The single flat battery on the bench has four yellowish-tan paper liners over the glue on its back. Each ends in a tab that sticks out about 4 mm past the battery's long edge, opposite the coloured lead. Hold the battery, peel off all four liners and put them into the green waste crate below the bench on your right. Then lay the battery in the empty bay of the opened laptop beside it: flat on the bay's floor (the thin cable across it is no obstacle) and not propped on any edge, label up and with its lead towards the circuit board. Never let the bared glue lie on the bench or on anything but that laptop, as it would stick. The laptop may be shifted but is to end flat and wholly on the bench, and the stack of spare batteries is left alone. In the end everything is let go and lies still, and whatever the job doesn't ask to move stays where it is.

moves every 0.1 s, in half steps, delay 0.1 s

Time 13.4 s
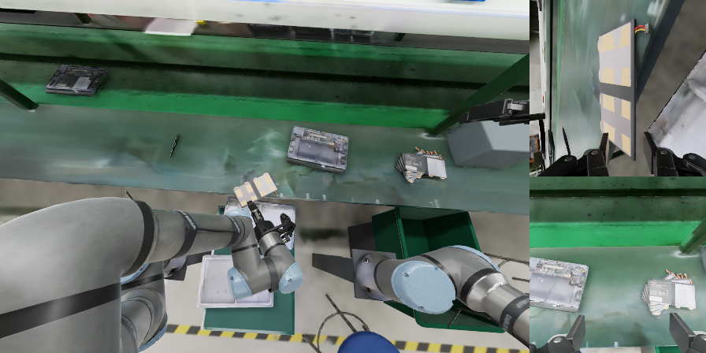C569 R627588319505589545600499492088 L489682289461554575524584452040

hold
hold
hold
hold
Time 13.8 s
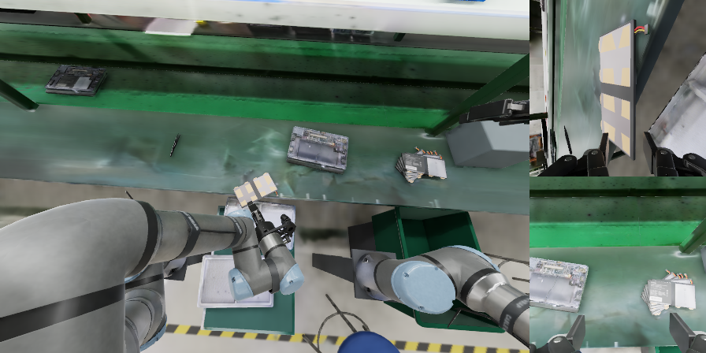C569 R627588319505589545600499492088 L490681289461553576524585453040

hold
hold
L498504510
L495508518
L489514528
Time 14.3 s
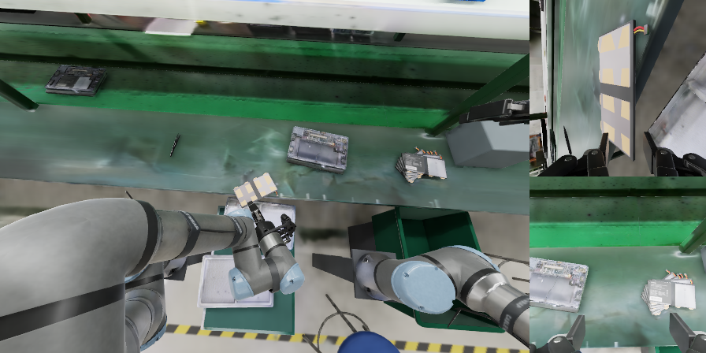C569 R627588319505589545600499492088 L490682289461553575524585453040

L485520534
L481524539
L479526541
L477528541
